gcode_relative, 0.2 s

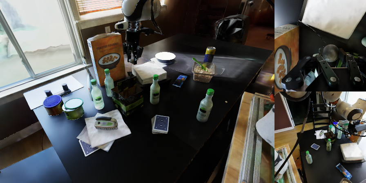R 679 -91 166, 2 11 -99, -98 18 0, 42. Camera 202 507 517, 48 -64 -59, -81 -58 -4

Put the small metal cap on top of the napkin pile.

G91 G1 X-10.6 Y-26.7 Z0.0 A-0.1 B-0.1 C-1.6 S2.2
